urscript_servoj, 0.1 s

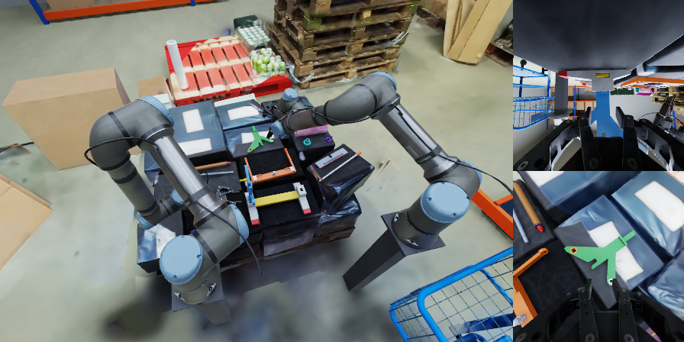R joints -60 -157 -66 -32 100 -26, 775 -56 93, 16 28 -95, 84 -54 -2, 44. L joints -61 -151 -126 -58 32 -21, 386 201 90, 1 -97 -24, 100 1 1, 52. Camera -264 245 1146, 59 -12 -79, -22 -98 -1
servoj([-1.0522, -2.7462, -1.1548, -0.5557, 1.7451, -0.4545]) # right
rq_move(126) # right
servoj([-1.0627, -2.6423, -2.1950, -1.0144, 0.5505, -0.3742]) # left
rq_move(105) # left

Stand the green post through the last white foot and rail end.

servoj([-1.0547, -2.7671, -1.1191, -0.5735, 1.7328, -0.4424]) # right
rq_move(138) # right
